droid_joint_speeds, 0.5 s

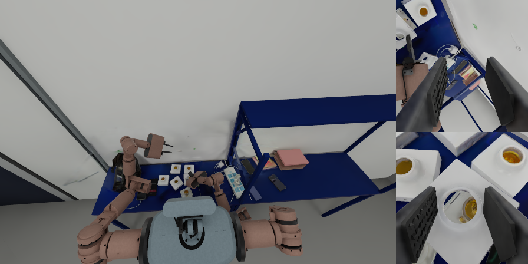R joints 120 -109 -105 -84 6 80 -20, 464 29 82, 48 43 -76, 66 -76 -1, 41. L joints -144 -100 105 -104 -39 115 -113, 549 144 366, 32 -62 -72, 79 -24 56, 36. Camera -101 -22 1219, 68 -4 -73, -6 -100 -1

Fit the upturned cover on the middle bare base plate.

[0.03, 0.01, 0.01, 0.07, 0.02, -0.04, -0.01, 1.00, 0.00, 0.00, 0.00, 0.00, 0.00, 0.00, 0.00, 0.56]
